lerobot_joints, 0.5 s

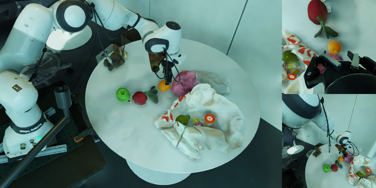R joints 27 52 -32 -87 33 130 6, 701 22 92, 0 1 -100, 38 92 0, 88. Camera 172 -672 999, 30 56 -77, 88 -47 0
{"j1.pos": 27.5, "j2.pos": 52.3, "j3.pos": -32.2, "j4.pos": -87.4, "j5.pos": 33.3, "j6.pos": 130.1, "j7.pos": 5.7, "grip.pos": 100}

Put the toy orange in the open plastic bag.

{"j1.pos": 26.5, "j2.pos": 58.5, "j3.pos": -29.9, "j4.pos": -86.1, "j5.pos": 36.6, "j6.pos": 134.9, "j7.pos": 4.3, "grip.pos": 99}
